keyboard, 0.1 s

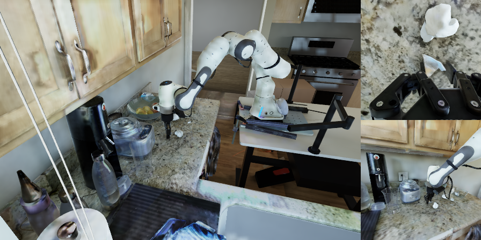R -81 736 1036, -1 100 0, 17 0 -99, 41. Camera 751, 0 52 86, 100 0 0

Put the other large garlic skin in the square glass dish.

> d2 r22 w7 x40
